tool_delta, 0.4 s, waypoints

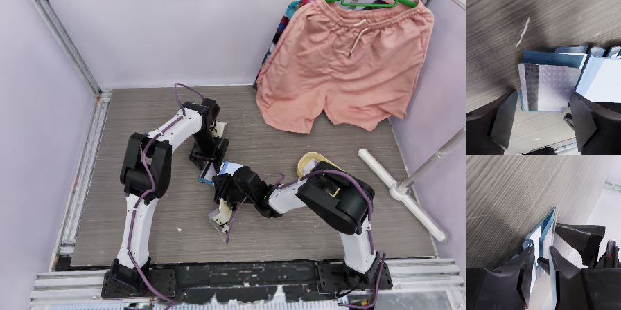R -69 879 397, -79 53 29, -50 -85 19, 19. L -93 885 454, 18 98 -8, 93 -19 -32, 61. Camera 904, -1 87 49, 100 1 0

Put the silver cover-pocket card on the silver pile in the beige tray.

R495509490493500500499 L499501494477500501495
